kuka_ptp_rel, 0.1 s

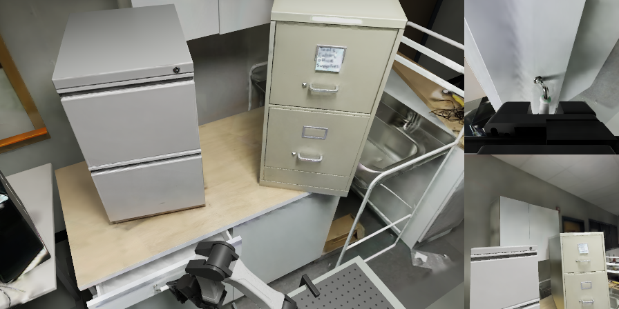R joints 42 139 40 64 24 111, 359 276 -87, 83 19 -53, -53 -4 -85, 11. Camera -285 338 1163, 64 -33 -69, -47 -88 -1

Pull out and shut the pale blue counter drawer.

PTP_REL {A1 -0.63, A2 1.33, A3 1.90, A4 0.94, A5 0.68, A6 -0.83}
GRIP(0.0)
